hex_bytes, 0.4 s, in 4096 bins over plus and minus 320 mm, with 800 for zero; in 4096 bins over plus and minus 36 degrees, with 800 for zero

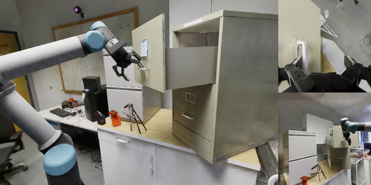R -23 80 730, 59 80 -12, -79 53 -31, 85. Camera 594, -1 23 97, 100 5 0

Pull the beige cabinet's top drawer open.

80F8497D4800800800000
